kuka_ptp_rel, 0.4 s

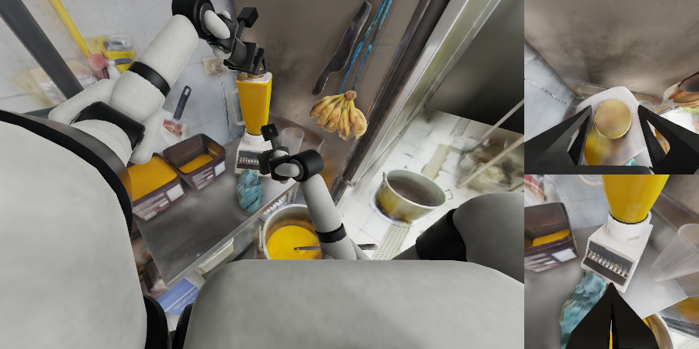R joints 6 0 -34 -134 4 74 14, 523 47 152, 76 34 -56, 40 -91 0, 0. L joints -59 26 -20 -88 51 61 -12, 694 79 391, 69 -51 -52, -59 -81 1, 69. Torso joints 705. Base. Camera 66 60 544, 69 0 -72, 0 -100 1

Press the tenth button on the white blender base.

R: PTP_REL {A1 0.86, A2 -0.62, A3 1.23, A4 3.67, A5 -6.50, A6 -3.26, A7 -7.16}
L: PTP_REL {A1 0.49, A2 8.02, A3 3.53, A4 -8.99, A5 5.58, A6 2.86, A7 -0.91}
L: GRIP(70.2)
SET_base({forward 0.0, left 0.0, turn_left -0.13})
